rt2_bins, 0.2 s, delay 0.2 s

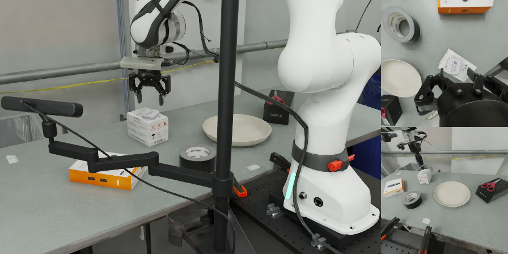R 619 106 142, 0 0 -100, 75 66 0, 72. Camera -486 691 601, 76 -51 -41, -56 -83 0

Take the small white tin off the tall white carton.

0 128 128 112 128 129 113 35
